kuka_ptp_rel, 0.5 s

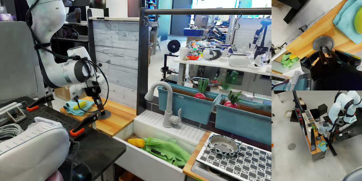R joints 25 56 -15 -118 -10 185 59, 565 83 21, 23 -13 -96, 51 86 1, 18. Camera 18 -554 497, 73 56 -40, 61 -80 0

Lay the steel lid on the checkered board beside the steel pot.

PTP_REL {A1 1.04, A2 -7.52, A3 -1.08, A4 -4.47, A5 -1.21, A6 -2.81, A7 -0.10}
GRIP(0.0)
